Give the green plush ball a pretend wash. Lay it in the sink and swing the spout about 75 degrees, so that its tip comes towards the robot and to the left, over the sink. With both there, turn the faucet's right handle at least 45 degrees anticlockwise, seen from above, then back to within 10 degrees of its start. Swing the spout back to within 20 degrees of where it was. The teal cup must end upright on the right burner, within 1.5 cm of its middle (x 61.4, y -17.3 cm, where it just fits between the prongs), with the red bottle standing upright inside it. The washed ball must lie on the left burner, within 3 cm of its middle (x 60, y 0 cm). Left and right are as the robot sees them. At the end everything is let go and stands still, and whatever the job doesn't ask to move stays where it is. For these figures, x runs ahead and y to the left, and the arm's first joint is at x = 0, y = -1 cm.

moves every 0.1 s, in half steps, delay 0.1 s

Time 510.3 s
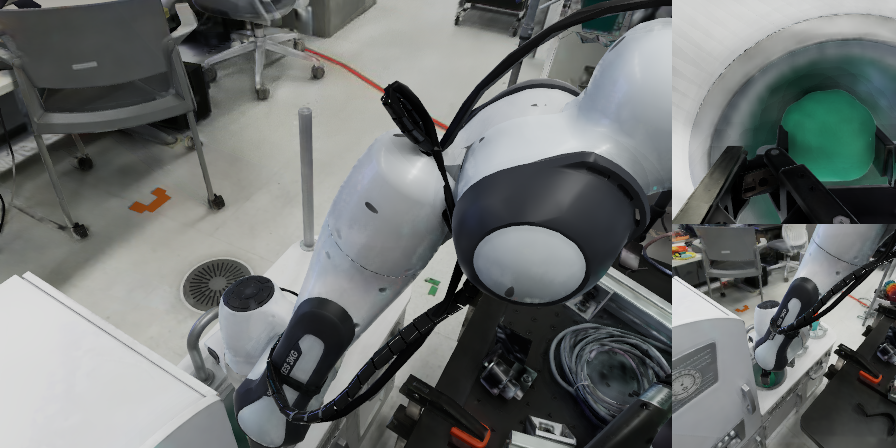C543 R471711339496600494509495401057e542557320

R504410499
R507372498
R516346502500502498490
R526332504
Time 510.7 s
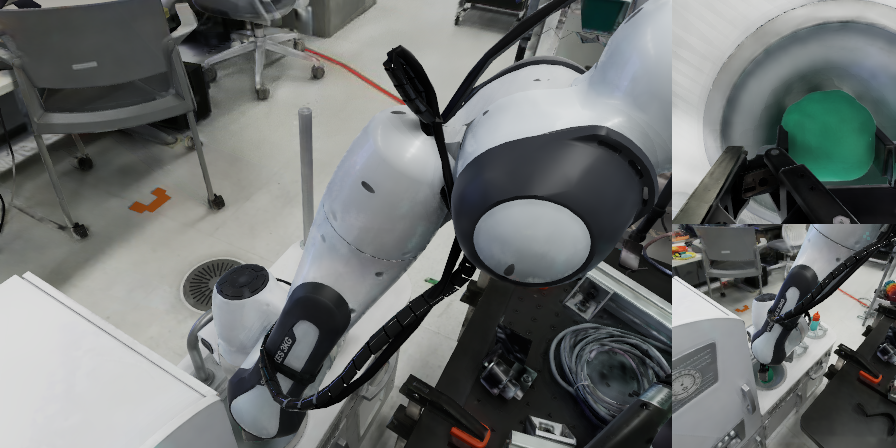C543 R468701340495600495510495401057e541548321

R550346531501514496490
R572364558501522494490
R591404587500534494490
R601436606500540494490
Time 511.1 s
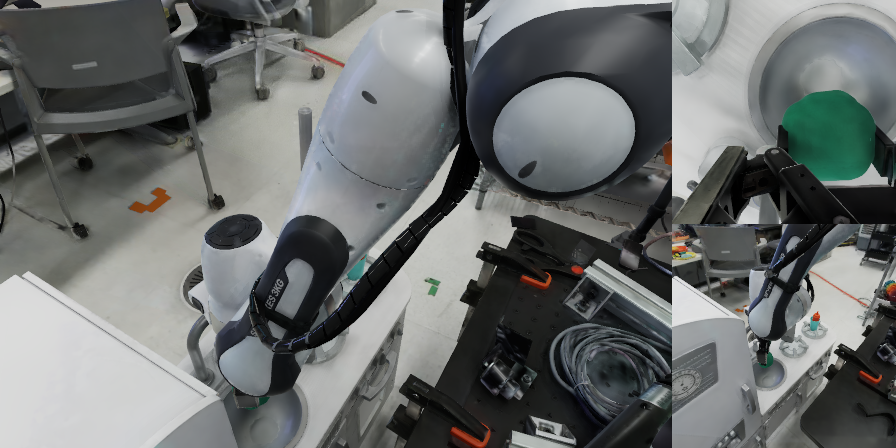C543 R469685346496600497506497400057e541533322

R603462615500544494490
R598476618500546494490
R587486611499546496490
R579490603499544496490
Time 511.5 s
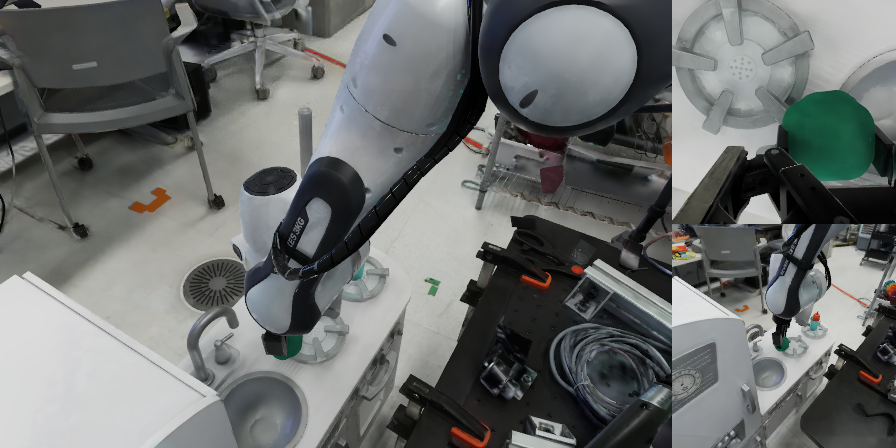C543 R482681366499600500487500401057e545527329

R559508575499536498490
R543526550499528498490
R523546522498520500490
R509560506498514501490
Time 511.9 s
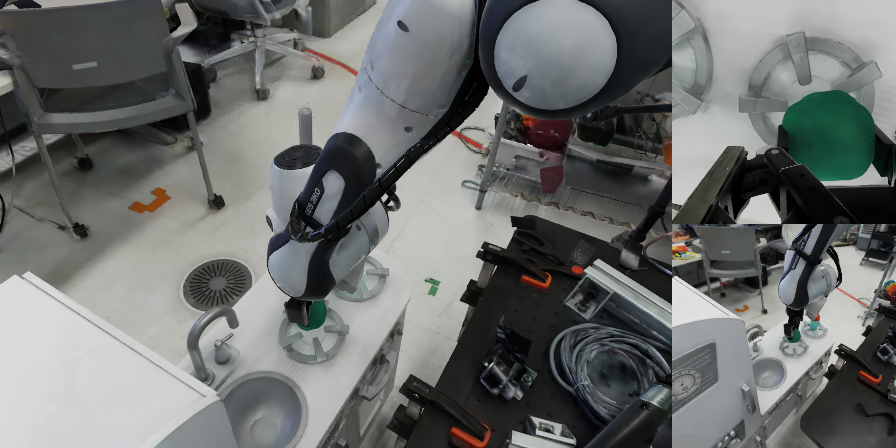C543 R492683380501600501473501404057e547529334

R500556500497512503490
R496544499497510503490
R491530502499510504490
R491520504499508506490
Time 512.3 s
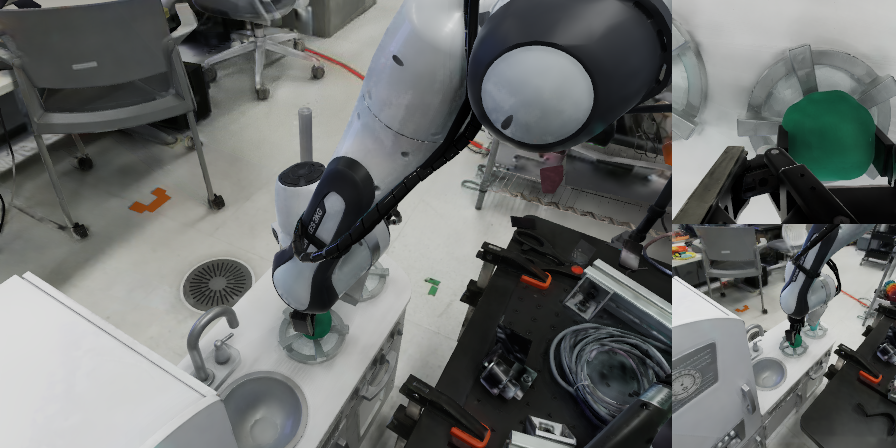C543 R493690380502600501471501404057e547535335

R491510502499508506531
R496506501497508503531
R498504500497508503531
R498502500497508503522
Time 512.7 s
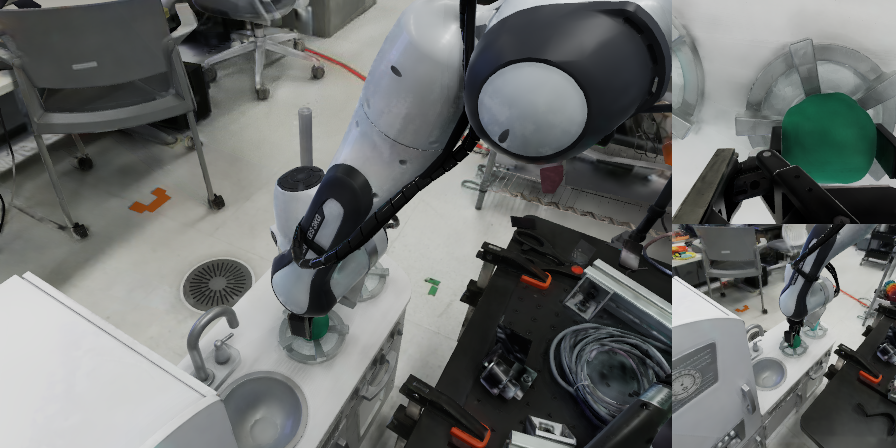C543 R492692380502600501471501404076e547536335

R498476500497508503512
R498452500497508503500
R500412498497508503500
R503376497497506503500
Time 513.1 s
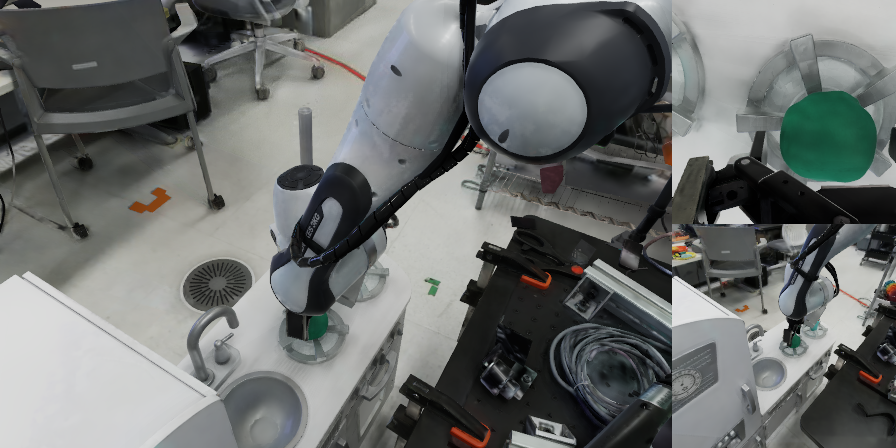C543 R490689381501600501470501404088e547533335

R513346491496506501500
R520330485496506499500
R528326480495506497500
R533328475495504497500
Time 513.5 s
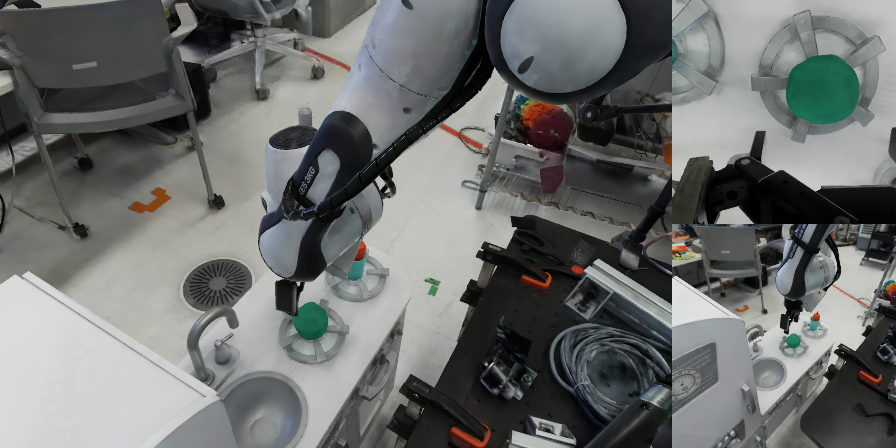C543 R487670384498600501469501405088e549520334

R536352474497504495500
R538374473
R538416473
R536450474
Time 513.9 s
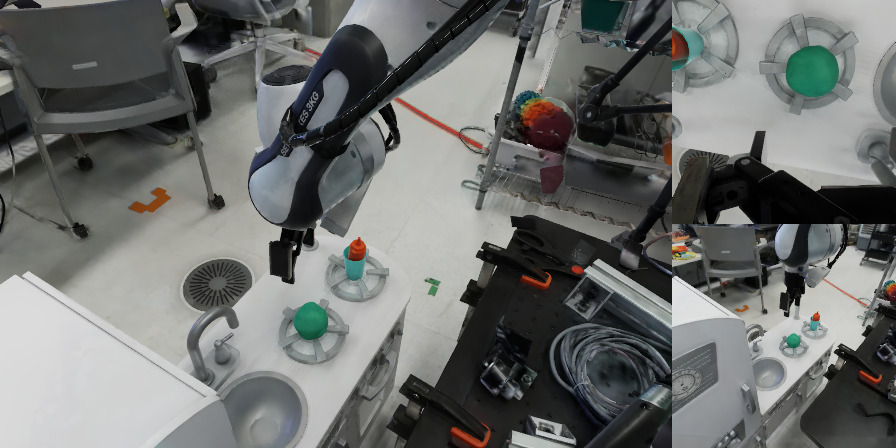C543 R488652383499600500469500405088e553506331

R533474477
R530488481
R525490484
R517492490
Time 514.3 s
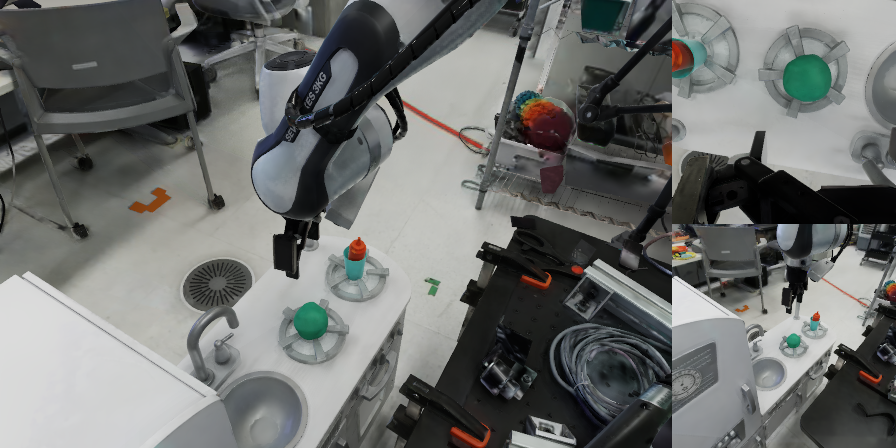C543 R491649381500600500468500405088e554502329

R508494494
hold
hold
R497502505
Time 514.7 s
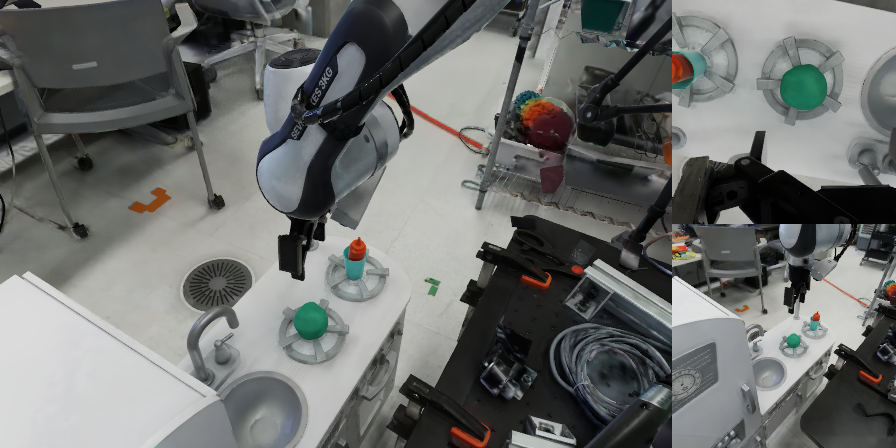C543 R492648380501600499467500406088e555500329

R497504505
R495504505
R495504505
R495504503
R497504503
R497506503
R498506501
